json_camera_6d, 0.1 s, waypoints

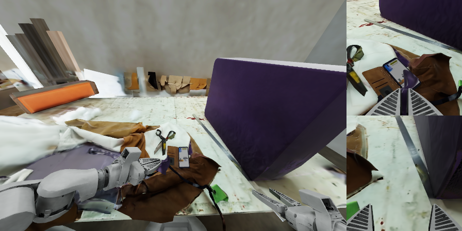R 434 368 465, -10 16 98, 100 1 10, 84. L -76 238 497, 59 16 79, 72 32 -61, 8. Base. Camera 711, 0 -83 -55
{"right": {"position": [0.434, 0.368, 0.465], "rotation": [-0.004, -0.987, 0.162, 0.995, 0.012, 0.098], "gripper": 0.084}, "left": {"position": [-0.076, 0.238, 0.497], "rotation": [0.355, -0.932, -0.073, 0.723, 0.324, -0.611], "gripper": 0.008}, "base": [0.000, 0.000, 0.000]}

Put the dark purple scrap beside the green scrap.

{"right": {"position": [0.469, 0.360, 0.454], "rotation": [0.007, -0.989, 0.145, 0.998, 0.017, 0.066], "gripper": 0.082}, "left": {"position": [-0.046, 0.245, 0.496], "rotation": [0.355, -0.932, -0.073, 0.723, 0.324, -0.611], "gripper": 0.002}, "base": [0.000, 0.000, 0.000]}
